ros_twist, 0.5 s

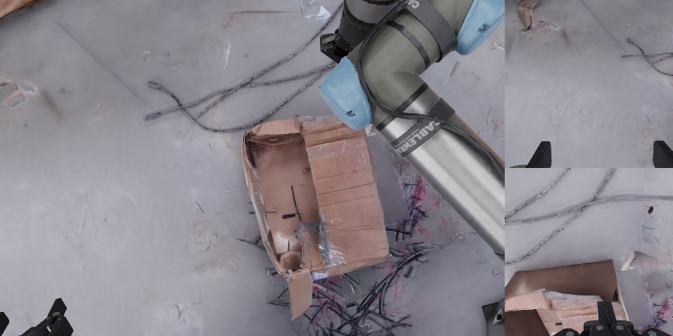R 620 -142 247, -26 11 -96, -28 -96 -3, 0. L 378 433 416, 48 -3 -88, -3 -100 2, 87. Camera 464 15 1062, 4 8 -100, -27 -96 -8

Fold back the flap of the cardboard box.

right_twist: {linear: {x: 0.005, y: 0.090, z: -0.152}, angular: {x: 0.13, y: 0.58, z: -0.03}}
right_gripper: {position: 0.000}
left_twist: {linear: {x: 0.000, y: 0.000, z: 0.000}, angular: {x: 0.00, y: 0.00, z: 0.00}}
left_gripper: {position: 0.087}
